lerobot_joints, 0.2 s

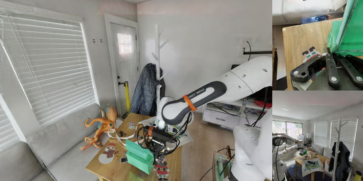R joints 14 -17 1 -149 47 134 76, 409 215 66, 3 56 -83, 100 -4 0, 3. Camera 256 576 618, 50 -78 -36, -85 -52 -6
{"j1.pos": 14.2, "j2.pos": -16.6, "j3.pos": 1.3, "j4.pos": -148.8, "j5.pos": 46.6, "j6.pos": 133.5, "j7.pos": 75.5, "grip.pos": 4}

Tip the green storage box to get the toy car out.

{"j1.pos": 13.0, "j2.pos": -9.8, "j3.pos": 8.5, "j4.pos": -140.1, "j5.pos": 26.9, "j6.pos": 135.0, "j7.pos": 95.8, "grip.pos": 0}
